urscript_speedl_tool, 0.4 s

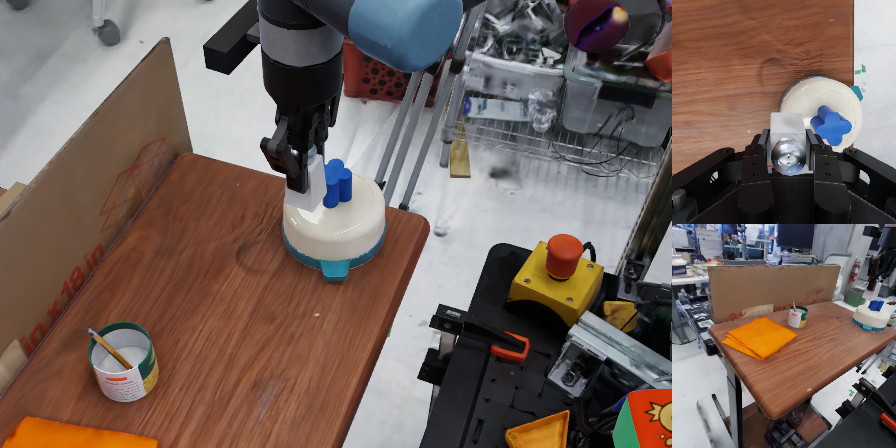R -32 609 633, 0 100 0, 44 0 90, 29. Camera 764, 0 74 67, 100 0 0

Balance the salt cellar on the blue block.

speedl(in_tool([-0.009, 0.069, -0.026, 0.00, 0.00, 0.00]), a=5)
rq_move(255)
